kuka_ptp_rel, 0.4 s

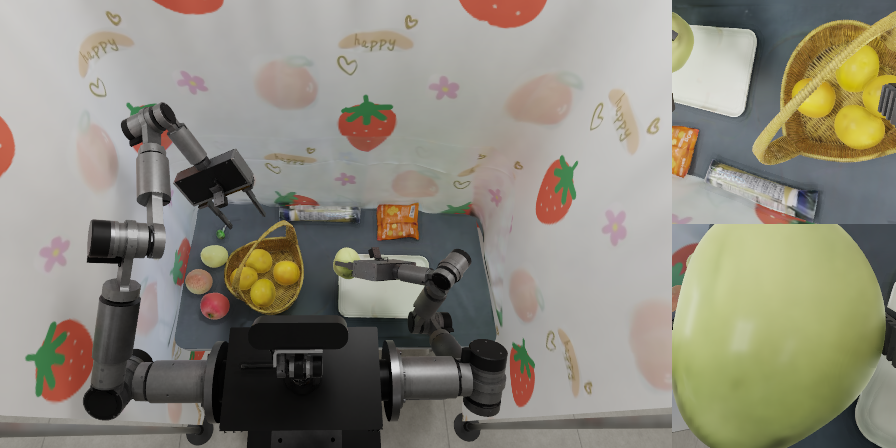R joints 134 -96 -85 -125 46 130 33, 329 -110 234, 39 65 -65, 26 -76 -60, 73. L joints 141 -103 -57 -45 -55 -116 2, 387 160 399, -33 -41 -85, -15 91 -38, 91. Camera -94 -43 1296, 46 -3 -89, -2 -100 2

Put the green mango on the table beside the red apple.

R: PTP_REL {A1 2.69, A2 -6.55, A3 0.12, A4 14.73, A5 0.89, A6 -14.66, A7 -5.33}
R: GRIP(32.3)
L: PTP_REL {A1 -1.53, A2 -4.35, A3 -2.03, A4 -0.95, A5 -9.69, A6 6.80, A7 -25.99}
L: GRIP(92.0)
